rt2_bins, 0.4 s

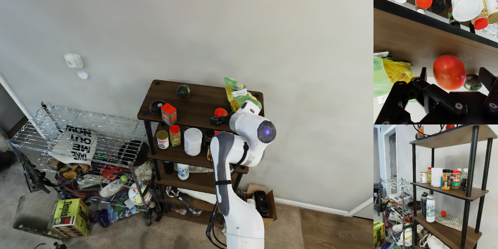R 671 -75 729, 67 42 -61, -52 86 3, 88. Camera -20 -75 1469, 63 15 -76, 23 -97 0

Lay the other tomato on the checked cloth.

0 133 131 124 128 127 128 0
